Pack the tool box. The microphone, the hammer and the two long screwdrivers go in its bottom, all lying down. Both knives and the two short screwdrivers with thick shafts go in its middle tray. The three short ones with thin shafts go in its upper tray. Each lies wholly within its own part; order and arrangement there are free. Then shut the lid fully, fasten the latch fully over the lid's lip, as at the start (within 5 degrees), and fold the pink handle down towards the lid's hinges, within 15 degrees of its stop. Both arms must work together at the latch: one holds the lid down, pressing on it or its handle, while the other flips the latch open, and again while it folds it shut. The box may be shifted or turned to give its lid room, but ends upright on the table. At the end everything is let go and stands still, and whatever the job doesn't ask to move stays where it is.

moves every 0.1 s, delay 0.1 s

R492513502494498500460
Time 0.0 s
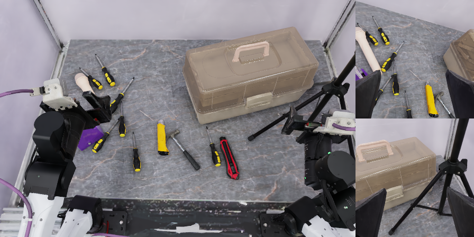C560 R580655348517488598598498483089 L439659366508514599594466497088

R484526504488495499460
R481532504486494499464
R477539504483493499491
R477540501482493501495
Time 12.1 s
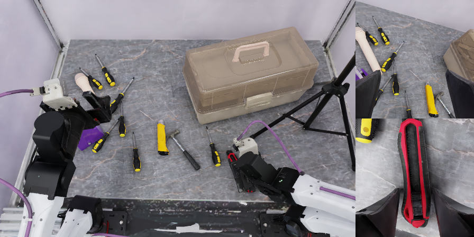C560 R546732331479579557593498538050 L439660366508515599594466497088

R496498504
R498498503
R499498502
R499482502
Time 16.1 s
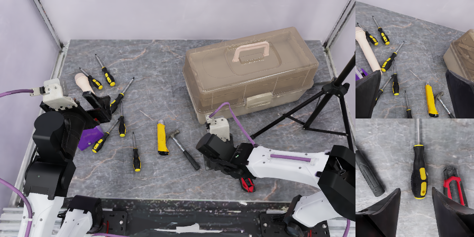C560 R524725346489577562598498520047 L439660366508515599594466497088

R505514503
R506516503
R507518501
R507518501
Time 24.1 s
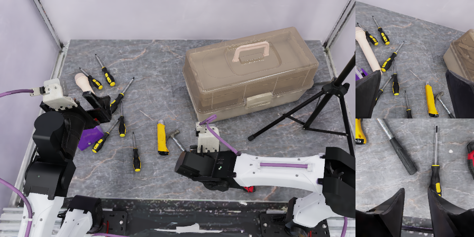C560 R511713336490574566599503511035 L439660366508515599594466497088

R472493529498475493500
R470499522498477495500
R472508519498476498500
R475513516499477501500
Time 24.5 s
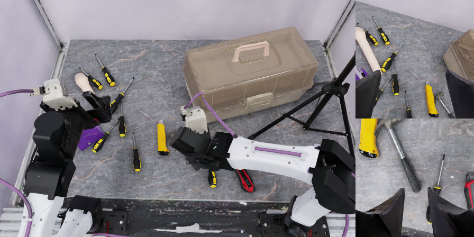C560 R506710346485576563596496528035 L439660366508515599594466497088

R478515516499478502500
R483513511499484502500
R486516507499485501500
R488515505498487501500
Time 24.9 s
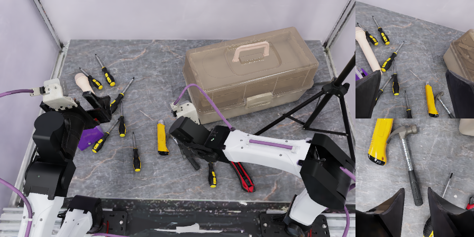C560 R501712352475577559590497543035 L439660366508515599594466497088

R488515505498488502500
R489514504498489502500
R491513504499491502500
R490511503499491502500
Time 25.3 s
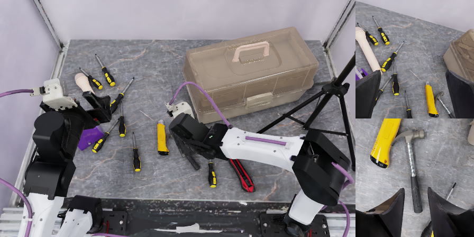C560 R499715354470577556586497551035 L439660366508515599594466497088

R491511503499492502500
R491512503498492501500
R492510501498494502500
R493507501499495502500
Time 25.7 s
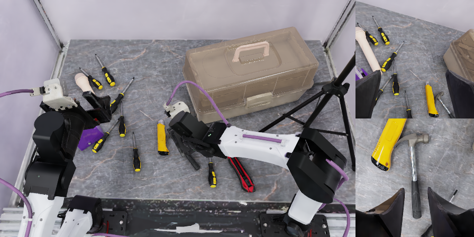C560 R498717355467578553583497556035 L439660366508515599594466497088

R493502500499497503500
R494501500500497503500
R494501500500498503500
R494501499500498503500
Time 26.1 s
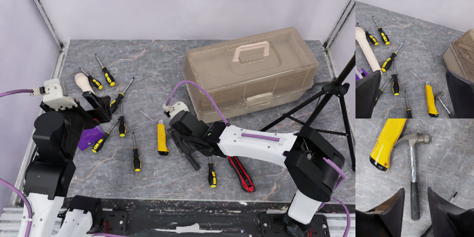C560 R497718356466578552581497558035 L439660366508515599594466497088

R495502499499499503500
R498503499
R500504499
R502504498
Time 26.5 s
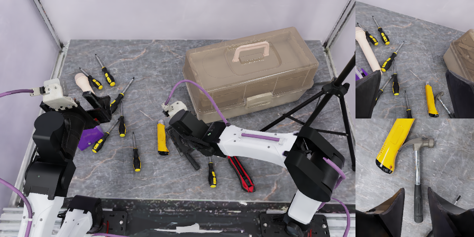C560 R495717356462577552581500559035 L439660366508515599594466497088

R503504498
R502503499
hold
hold
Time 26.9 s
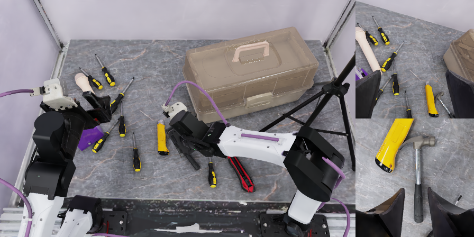C560 R496718355463577551580500559035 L439660366508515599594466497088

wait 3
R499510504
R497519507
R497520507501500500500
R496521507
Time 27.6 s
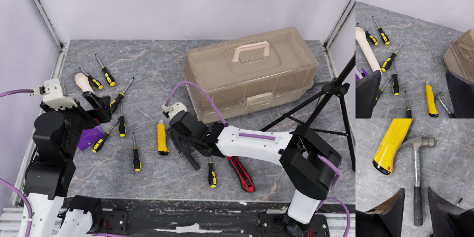C560 R496721356464578551581499559035 L439660366508515599594466497088

R494515506
R492511508503499502500
R493508506502499502500
R495507505
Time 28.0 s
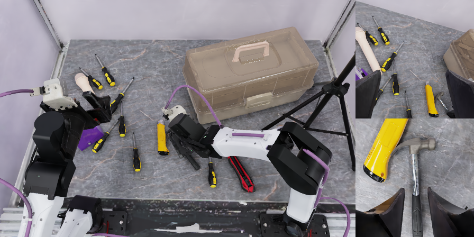C560 R495727358464578551581499558035 L439660366508515599594466497088

R495506504
R496507504
R496508503
R497509503
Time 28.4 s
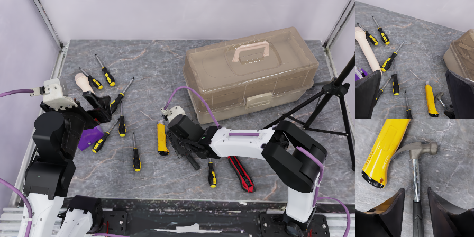C560 R494730359464578551582500558035 L439660366508515599594466497088

R496508504
R497505503
R498503502
hold
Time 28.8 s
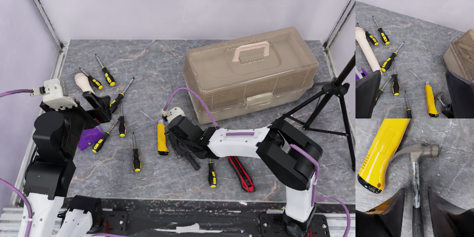C560 R494732360464578552582500558035 L439660366508515599594466497088

hold
hold
hold
R500501500501498499465
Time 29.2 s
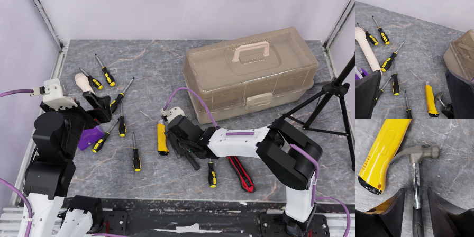C560 R493732360463577552581500558035 L439660366508515599594466497088

R499500500501499500465
R500500499500499500477
R500501499500500500492
R500501500500500500492
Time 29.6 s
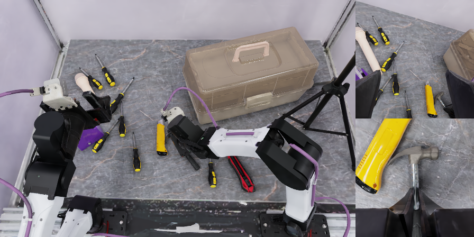C560 R493732360463577552581499559008 L439660366508515599594466497088

R500501499500500500492
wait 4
R504483494
R508466489500502500492
R511454482499509500492
R511442478499516501492
R509455477501523503492
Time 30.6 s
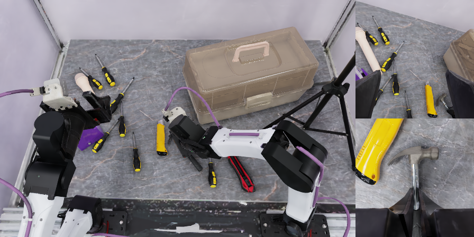C560 R496729357466579551582498557008 L439660366508515599594466497088

R510473480501527503492
R513493486502526502492
R515503490503523501492
R514507494504518501492
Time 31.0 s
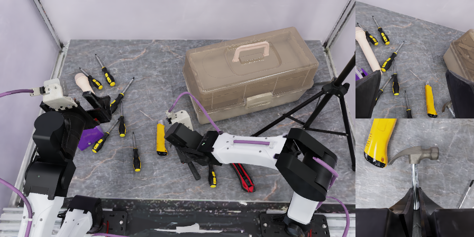C560 R498724350475580555591500542008 L439660366508515599594466497088

R511506496504514501492
R505503500505511502492
R500500503505508503492
R497500504505506503492
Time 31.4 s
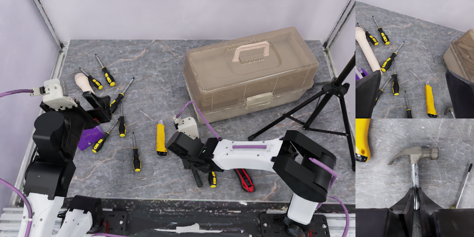C560 R502729348482580557594498533008 L439660366508515599594466497088

R496501504505505502492
R496502504505504502492
R496502503505504502492
R497500503504504502492
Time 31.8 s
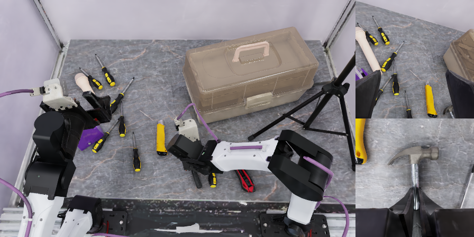C560 R502732348482579558595499531008 L439660366508515599594466497088

R498499503503504501492
R499498502503503501492
R499498501502503500492
R500498501502503500492
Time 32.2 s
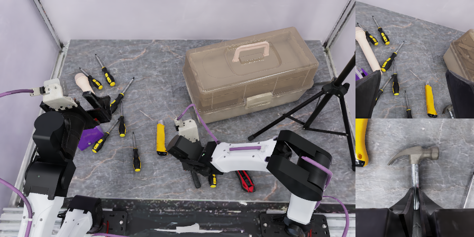C560 R501732348482578560595499530008 L439660366508515599594466497088

R500498501502503500492
R500498501502503500492
R500498501
R500498501
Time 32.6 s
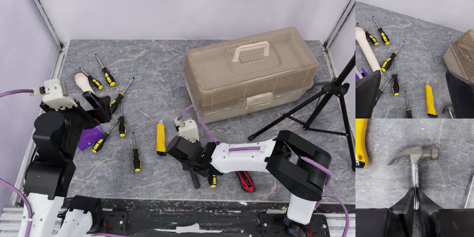C560 R501732348482578561596499529008 L439660366508515599594466497088

R500498501
R500498501
R499498501
R499498500
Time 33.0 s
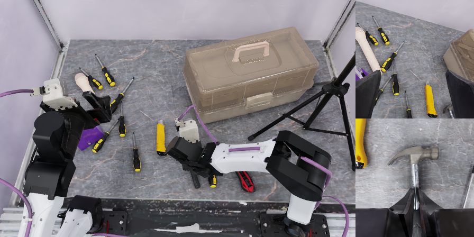C560 R502732349483577561596499528008 L439660366508515599594466497088

R499498500
R498498500500499500514 L512496509497505502460
R498498500500499500511 L524493517495511505460
R498498500500499500510 L529490521494513506460
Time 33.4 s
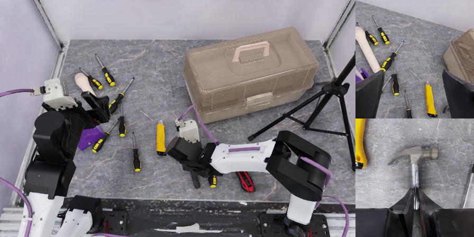C560 R502732349484577562596499527014 L440660367510516598594467496065

R499485500 L533487523494515507480
R500473500 L534485521495516507484
R501464500 L535484519496517507493
R508456503503501501500 L538485519497517507500
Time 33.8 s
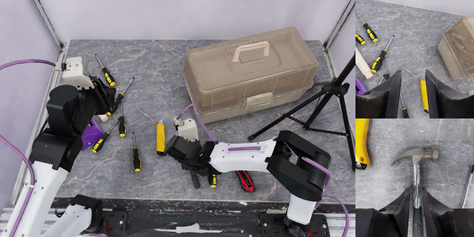C560 R501730349484577561596498527019 L450660375521527594595472487031

R515452505507502501500 L539487519497518508500
R522454507509504501500 L540489519497518508500
R529458509510505500500 L541489520497518508500
R536463510509506500500 L542491519497517507500
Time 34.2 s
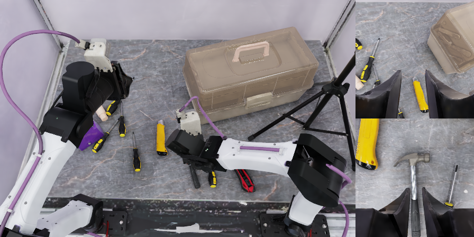C560 R503717350484573566597498525019 L463659382534534588594477473031

R541468511508506499500 L542491518498517507500
R548475512506506498500 L542493517498517507500
R551480513504506496500 L542495517499517507500
R550484513503506496500 L542495516499517506500
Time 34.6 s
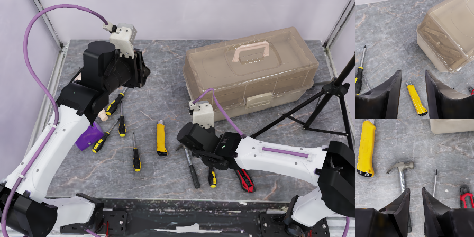C560 R511706353486567573598500519019 L476658389544540581590482460031

R548486515502505496500 L543497515499517506500
R547488517501505496500 L544498515499517506500
R545490519501504496500 L544499514500516505500
R541491520501503496500 L544502512500516505500
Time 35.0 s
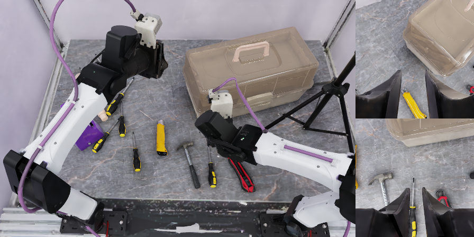C560 R524700359493564577600499510019 L489660395553544572584486448031

R538491519500502497500 L544504511500516505500
R535491519500501498500 L543503511501516505500
R534489519500500500500 L544503511502516504500
R533486520500499501500 L544505510502516504500
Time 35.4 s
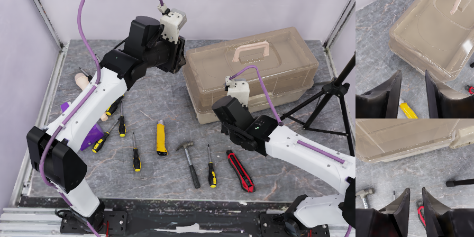C560 R536696367502563578600496501019 L503663400560548564577489437031

R530484520501499502500 L544505508502516503500
R529484522502498502500 L545506508502516503500
R527483523502498503500 L544508506502516503500
R524482524503498504500 L541507505502515503500
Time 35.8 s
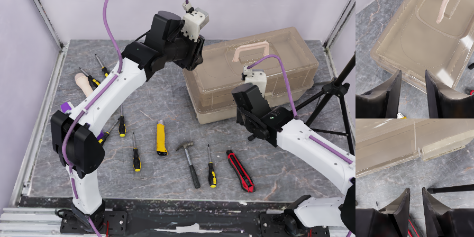C560 R549695373507564576600495495019 L516667404566550557568493427031

R514481519504496504500 L530505502502512502500
R510485517504496504500 L525503500502511501500
R507489515504496503500 L521501498502509501500
R508491516503496503500 L522499499502509500500
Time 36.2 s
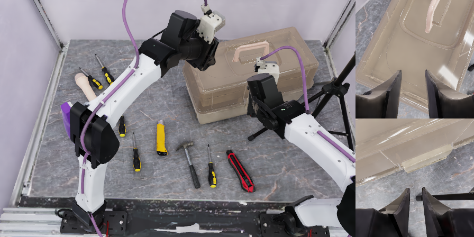C560 R556693377509564576600495492019 L526672406570551550561495421031

R508491516503497503500 L521500498502508500500
R506492516503497503500 L518501497501508500500
R503493514503496503500 L515501497501507501500
R502494513503496503500 L513498497502506500500
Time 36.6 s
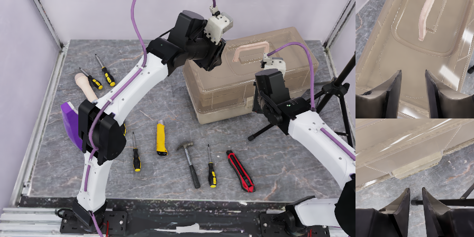C560 R561692380510564576599496490019 L531674406572551547557496418031

R501493512504496503500 L513497497502506500500
R501493513504496502500 L513498496501506500500
R502493513504497502500 L513498497501506500500
R500493511503497502500 L510498497501505500500
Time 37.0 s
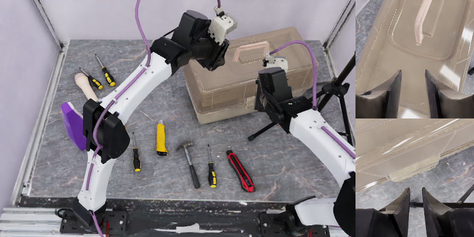C560 R562693381510565576599496490019 L533674407573551546555497416031

R498493509503496502500 L507498495500504500500
R496492508504496503500 L505496495500504499500
R497493507503496503500 L505494495501504499500
R497493507503496503500 L505494495501504499500
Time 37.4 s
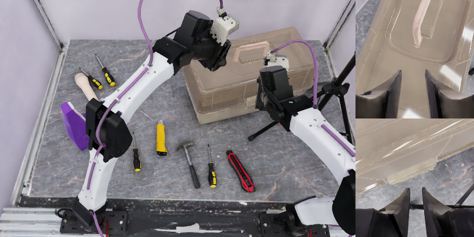C560 R563693382510565576599496490019 L534675407573551545554497416031

R496493507503496502500 L504494496501503499500
R497493506503497502500 L504494496
R497494505503498501500 L503495497
R498496503 L502498498
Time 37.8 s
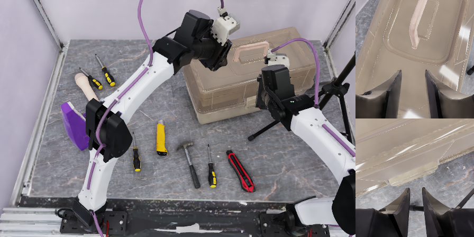C560 R562692383508564577600498492019 L535674406575550544552498414031

R499498501
hold
hold
hold
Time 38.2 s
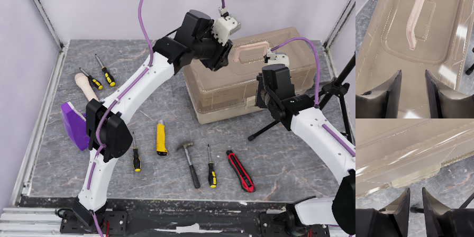C560 R562691384507563578600498493019 L536674406575550543551498414031

R501500499500500500481 L498508502
R501500499500500500481 L497515504
R500504506500500500488 L498519504
R498509512 L497520503
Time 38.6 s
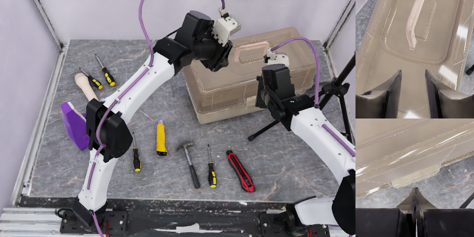C560 R562691384507562578600498493000 L536676406575551543551497414031

R497513517 L499513502
R497516519 L499507502503499498500
R497512515 L497504501
R497509511 L495508499
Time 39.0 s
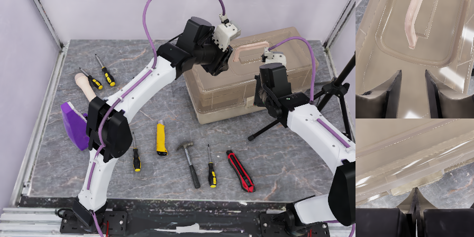C560 R562695388507563577600498493000 L537680406575550543550498414031

R497507507 L493510499
R498510505 L493513498
R499511502 L492513498498498502500
R500516500 L492512497497498502500
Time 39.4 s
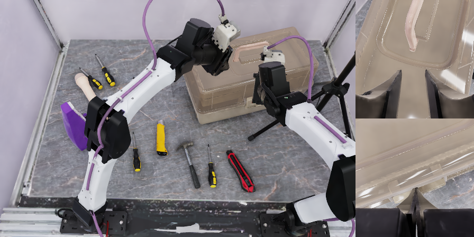C560 R561695390506561579600499493000 L538680407577547544550499413031

R499519500 L491513497497498503500
R499522500 L491513497497498503500
R499522500 L491513497497498503500
R500519500 L491513497497498503500
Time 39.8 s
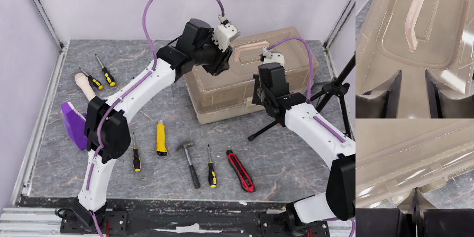C560 R561697390507562578600498493000 L538680407577547544550499413031

R500515500 L492513496496498503500
R499514500 L493512496496498504500
R499514500 L494512496496499504500
R499514500 L495512496496499504500
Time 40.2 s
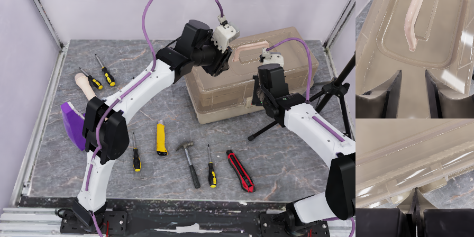C560 R561697390507562578600498493000 L538680407577546544550499413031

R500514500 L495512496496499503500
R499514500 L496510496496499503500
R499514499 L497510496496500503500
R499514499 L498510497496500502500
